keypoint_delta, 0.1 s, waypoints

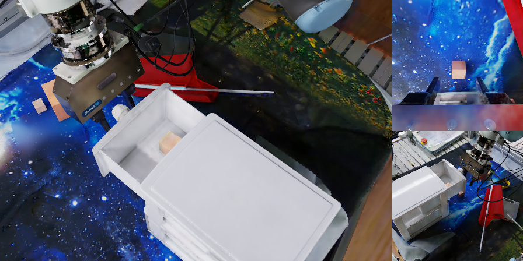R -117 668 404, 27 93 -25, 68 0 73, 54. Camera 754, 3 87 49, 100 -4 0

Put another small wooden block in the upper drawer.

R514538489515493492511493484
